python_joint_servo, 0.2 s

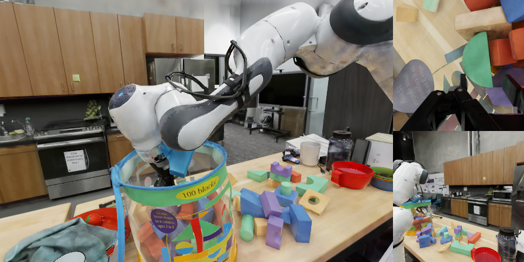R joints 12 35 43 -95 -54 99 40, 516 368 159, 27 -47 -84, -45 71 -54, 50. Camera 20 620 461, 81 -54 -24, -56 -83 -4
arm.servo_j([0.212, 0.607, 0.748, -1.659, -0.941, 1.727, 0.703])
arm.gripper.move(0.050)

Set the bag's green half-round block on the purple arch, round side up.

arm.servo_j([0.214, 0.616, 0.745, -1.651, -0.939, 1.727, 0.700])
